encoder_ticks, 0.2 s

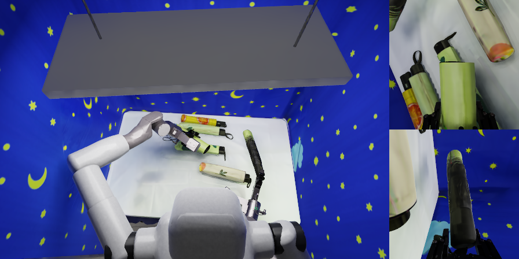R joints -51 26 -21 -124 -68 54 -29, 280 -303 117, 90 -43 -6, 6 0 100, 39. L joints -96 31 115 -82 -27 -10 -43, 467 -1 119, 3 -56 -83, -69 59 -42, 55. Camera -12 22 1142, 47 -2 -88, -6 -100 -1
1472,2346,1809,640,1277,2668,1721,39,959,2395,3362,1111,1742,1938,1560,55

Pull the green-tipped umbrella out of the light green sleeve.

1446,2308,1919,649,1329,2644,1724,25,930,2410,3361,942,1679,2147,1578,41
